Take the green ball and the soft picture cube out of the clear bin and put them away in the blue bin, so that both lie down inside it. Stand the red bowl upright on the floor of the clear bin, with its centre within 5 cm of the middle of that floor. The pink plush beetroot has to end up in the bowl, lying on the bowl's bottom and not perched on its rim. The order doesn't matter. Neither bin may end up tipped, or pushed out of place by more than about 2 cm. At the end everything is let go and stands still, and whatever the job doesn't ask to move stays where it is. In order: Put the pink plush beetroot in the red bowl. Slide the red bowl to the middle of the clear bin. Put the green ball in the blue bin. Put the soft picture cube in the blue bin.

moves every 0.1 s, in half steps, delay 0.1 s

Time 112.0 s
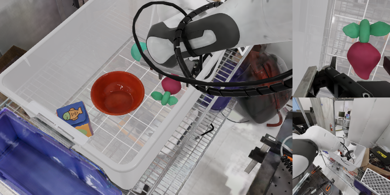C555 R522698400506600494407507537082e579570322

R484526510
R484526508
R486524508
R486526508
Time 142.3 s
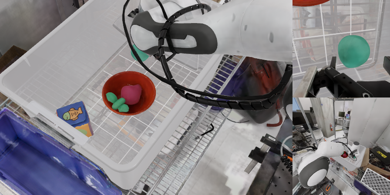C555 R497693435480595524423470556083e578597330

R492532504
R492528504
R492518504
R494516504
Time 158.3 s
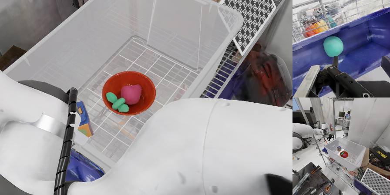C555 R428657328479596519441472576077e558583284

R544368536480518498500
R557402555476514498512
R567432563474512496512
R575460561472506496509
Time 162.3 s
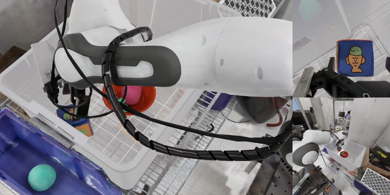C555 R450680366468593483460503592088e566588311

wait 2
R506508498
R508518496500502500500
R508534496
R508546496
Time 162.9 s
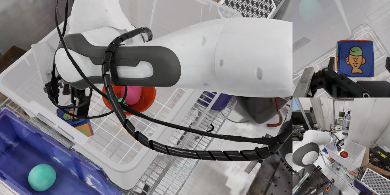C555 R450681366468593483461504592088e565589311

R508554496
R506554496
R502546496
R500530498
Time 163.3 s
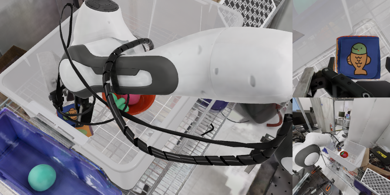C555 R451689366469593483461504592088e565592311

R496520500
R494516500
R494516500
R494518500
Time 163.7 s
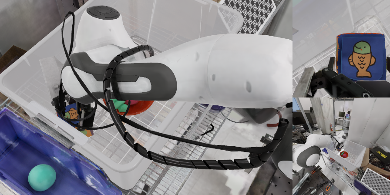C555 R452693365469593483461504592088e565595311

R496520500
R496514500
R496510502
R494508502
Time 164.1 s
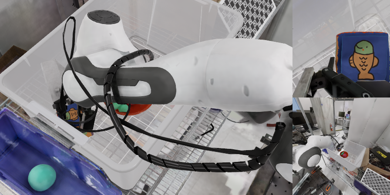C555 R452696365469594483461504592088e565597311

R494504502
R496502500
hold
hold
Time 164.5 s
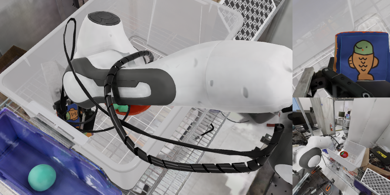C555 R451696365469593483461504592088e565598312

hold
hold
hold
R500500500500500498460
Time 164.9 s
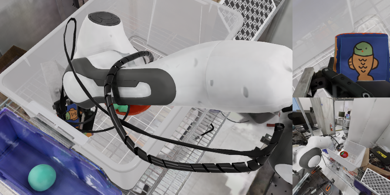C555 R451696365468593483461503592088e565598312

R502502500500500498460
R502502500500500498460
R502502500500500498460
R504504498500500498460
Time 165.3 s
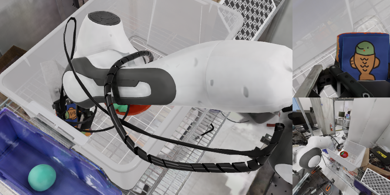C555 R451696366468593483461503592072e565598312

R504504500500500498460
R504504500500500498460
R504502500
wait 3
R502482500
R504460500
R514422496502498498490
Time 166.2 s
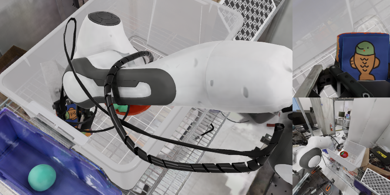C555 R451696366468593483461503592072e565597312

R524386492504494496490
R542354482504490492490
R558336471506486490490
R556374469504490490490
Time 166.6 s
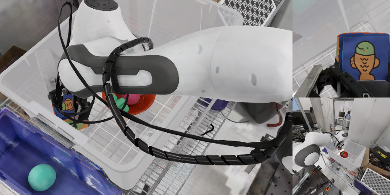C555 R450684367468593485459501591072e565590311

R564378461502488486490
R570380455502486484490
R571366451502484480490
R569352447500484478490
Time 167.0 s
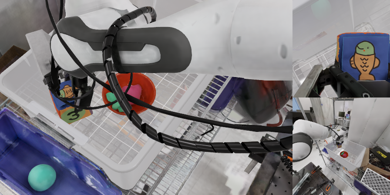C555 R456664363475596485453502588072e568572307

R565342445500484476490
R563342445498484474490
R555346437498484474490
R545352433498484476490
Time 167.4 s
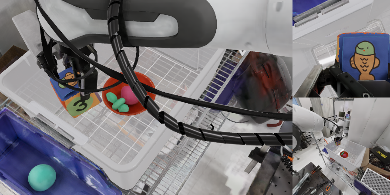C555 R464641356489598482445509583072e571562303

R531366418498482478490
R521378404496480480490
R507410398494480486490
R495436398494480490490
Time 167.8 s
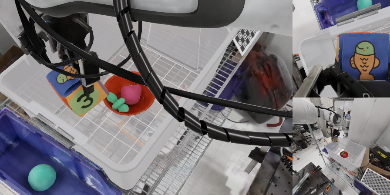C555 R468623343502598478437518576072e572559300

R489456402492482494490
R491472432494488496490
R487486434494488498490
R483496428494488500490
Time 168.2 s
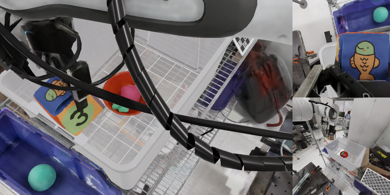C555 R467619331506597475432522570072e570559298

R477502412492484500490
R481500428492488502490
R479504424492486502490
R477508422490486504490
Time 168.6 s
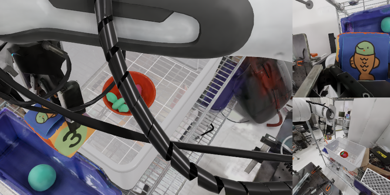C555 R464620320508596472428525565071e569560295

R475512412488484506490
R479508428490486506490
R475520430492486506490
R473534432494486506490
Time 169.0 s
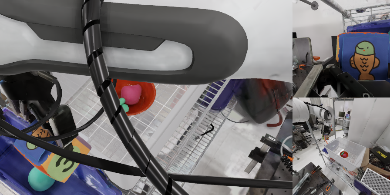C555 R462623309511595470424527559071e567562292

R467546426496484506490
R467568450504486504490
R472582476514488502490
R476590502522490500490
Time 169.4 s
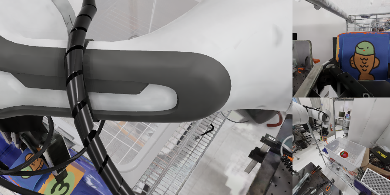C555 R459632301514595471421528555071e565565289

R482584522524492498490
R486572532524494500490
R484554534522496500490
R484540530520498502490
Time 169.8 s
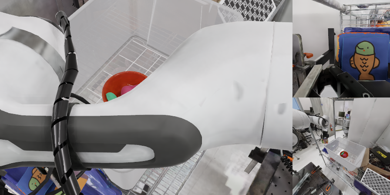C555 R459645305518597482421525555071e562570287

R484526524518498504490
R482520518516498504490
R484514512512498504490
R486512510512500504490
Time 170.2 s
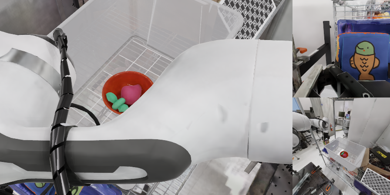C555 R459650308519597488420523556071e561573287

R484512510510500504490
R484512510510500504490
R484512510510500504490
R484508508510500504490
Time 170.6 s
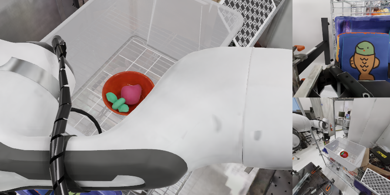C555 R459653310520598491420521556071e560574286

R484504504508500504490
R484498500506500504490
R484494500506500506490
R484492500506502506490
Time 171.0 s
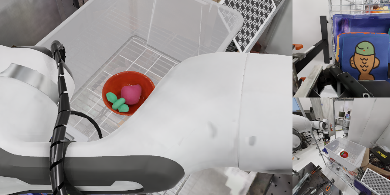C555 R459654311521598493420521556071e560575286

R486492498506502506490
R490494496
R496494496
R500496498
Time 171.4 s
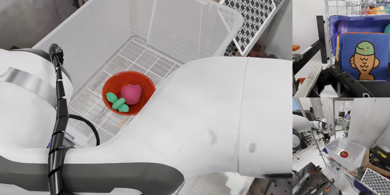C555 R456654311518598496420517557071e560575285

R504496500
R506498500
R506498500
R506498498
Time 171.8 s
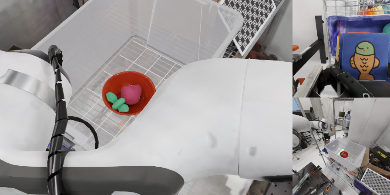C555 R456653311518598496420517558071e560575285

R506498498
R504500498
hold
hold
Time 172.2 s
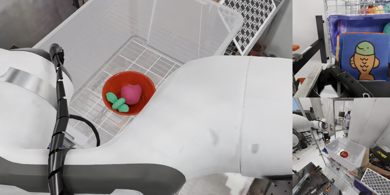C555 R457653311518598496420517558071e560574285

R498500496
R498500496
R498500496
R500516496
R502532498
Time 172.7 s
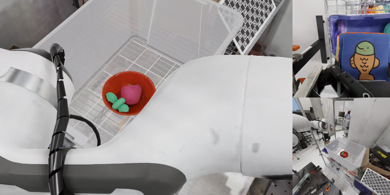C555 R457653311518598496420517558071e560574285

R504560500
R508580502
R506594502
R502602502
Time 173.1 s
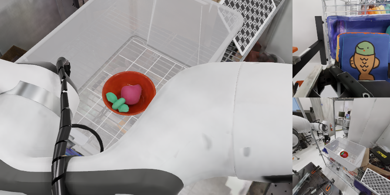C555 R458663311518598495421517558071e560575284

R498594502
R496594502
R492588502
R492568502
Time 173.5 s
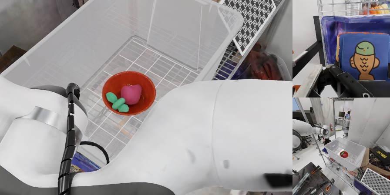C555 R459674311519598496421518559071e559577284

R490560502
R490552502
R488548502
R488542502
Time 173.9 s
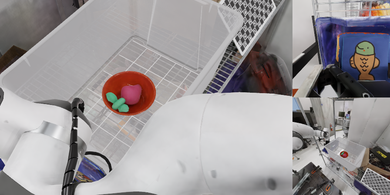C555 R460683311519598496421518559071e558581284

R488538502
R486534502
R486532502
R484530502
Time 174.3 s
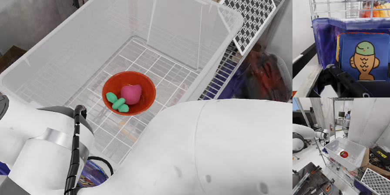C555 R460687311519598496421518559071e557583284

R484530502
R484524502
R482522504
R482518504
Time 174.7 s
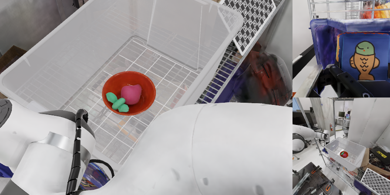C555 R460690311519598496421518559071e557584284

R482516504496496502517
R482514504496496502517
R482512504496496502517
R484512504496498502511
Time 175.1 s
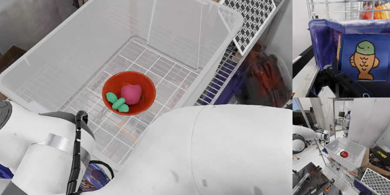C555 R460690311519598496421518558082e557586284

R486510504
R486508504
R484498504
R484488502
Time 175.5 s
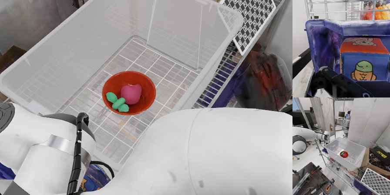C555 R460693311519598495421519558088e557588285

R486486504
R490488502
R494490500
R498492496
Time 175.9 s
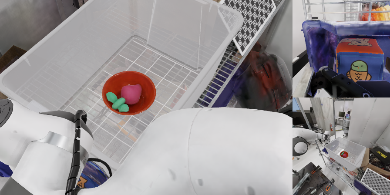C555 R458693312518598494420518557088e556590286

R500494494
R502496494
R502496496
R504496498
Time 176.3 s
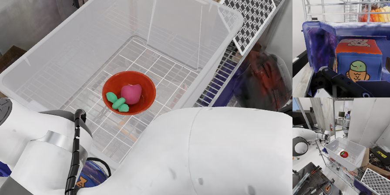C555 R458692311518598494420518557088e556590286

R504496498
R504496498
R504496498
R504496500
R504496502
R504498502
R504498502
R504498502
R506500502
R504500502
hold
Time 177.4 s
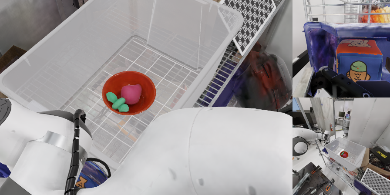C555 R458692311518598494420518557088e556590286

hold
R500478500
R500454500
R500414500
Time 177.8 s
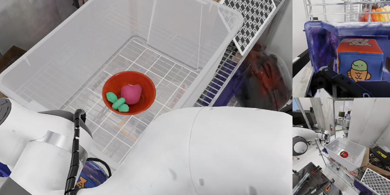C555 R458691311518598495420518557088e557588286

R502384500
R502364500
R504358500
R506378500
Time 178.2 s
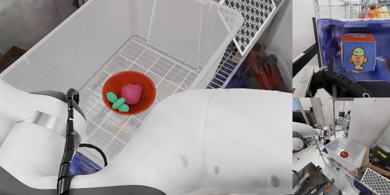C555 R457674311518598494420518557088e558581285

R506404502
R506448502
R504482504
R502504506
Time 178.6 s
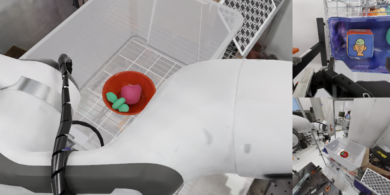C555 R458658310518598493420518558088e560573285

R500510506
R498508506
R496506506
R496506506
